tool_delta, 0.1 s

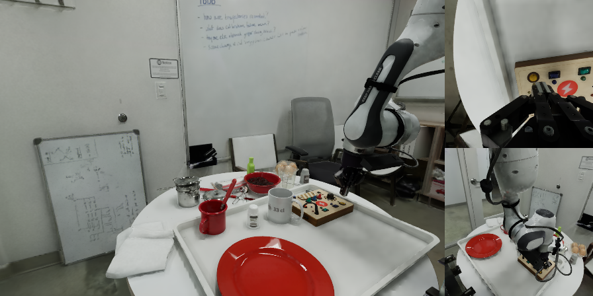R 423 356 706, -5 99 14, -95 -1 -33, 0. Camera 440, 0 26 97, 100 2 0

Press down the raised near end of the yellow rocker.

R491495503501498499499
